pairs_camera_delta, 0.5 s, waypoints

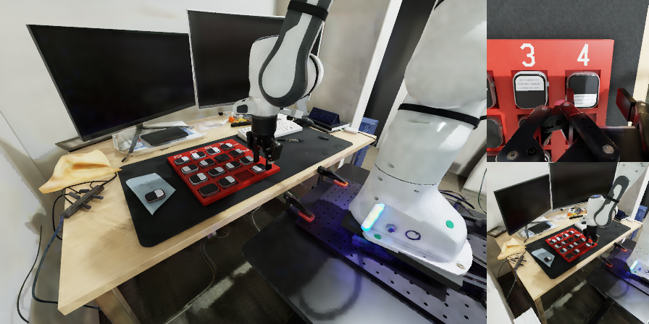R 62 4 624, 2 86 50, 59 39 -70, 55. Camera 368, 1 -86 -52

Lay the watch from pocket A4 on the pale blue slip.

position x=-6 y=+7 z=+16 rotation rx=+0.5 ry=-1.4 rz=+1.0 grip=+1
